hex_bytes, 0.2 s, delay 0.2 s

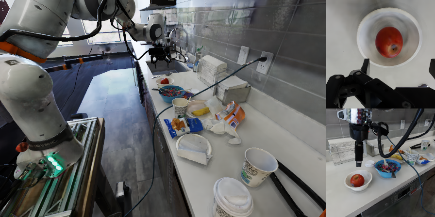R -17 330 1044, 9 98 16, -99 7 13, 88. Camera 496, -2 55 83, 100 3 0

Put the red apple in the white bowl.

8037FE7FB800800800000
